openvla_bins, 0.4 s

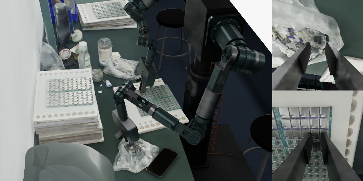R 33 -7 2069, -20 80 56, -27 -59 76, 16. L -30 230 1746, 15 72 68, -51 -53 68, 27. Camera 1306, 0 -79 -61

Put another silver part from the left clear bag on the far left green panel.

129 133 128 126 128 128 34 126 141 136 130 128 128 85
